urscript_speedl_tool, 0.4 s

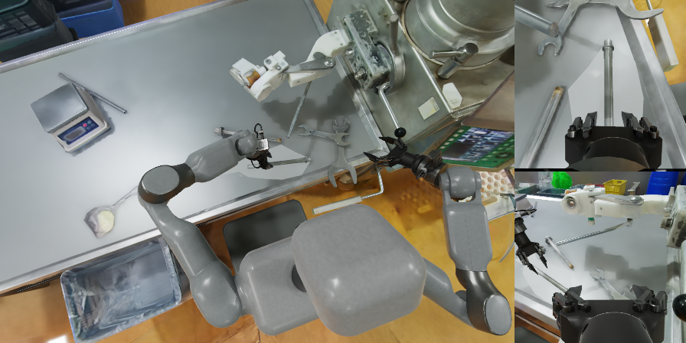R 440 944 350, -55 59 59, 73 -1 68, 89. L 66 1160 350, 42 91 5, 12 0 -99, 47. Camera 1212, 0 97 25, 100 0 0

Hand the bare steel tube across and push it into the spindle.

speedl(in_tool([0.000, 0.000, 0.000, 0.00, 0.00, 0.00]), a=5) # right
rq_move(0) # right
speedl(in_tool([0.000, 0.000, 0.021, 0.00, 0.00, 0.00]), a=5) # left
rq_move(123) # left
